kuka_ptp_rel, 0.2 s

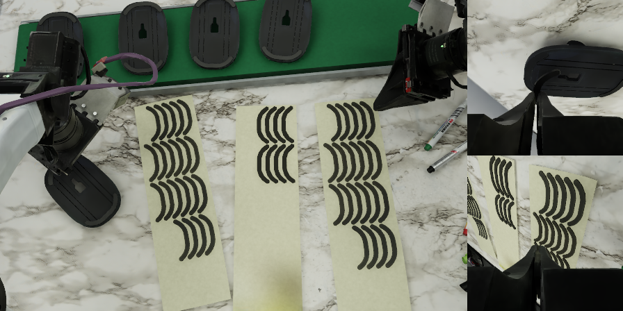R joints 9 119 95 -48 -36 11, 408 -137 95, 16 63 -76, 10 -77 -63, 0. L joints -1 97 68 -51 -11 32, 310 358 75, 18 20 -96, -51 -82 -26, 5. Camera 4 0 852, 38 10 -92, 4 -99 -9

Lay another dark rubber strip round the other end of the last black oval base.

L: PTP_REL {A1 0.16, A2 -0.11, A3 -0.05, A4 0.22, A5 0.02, A6 0.10}
L: GRIP(0.0)
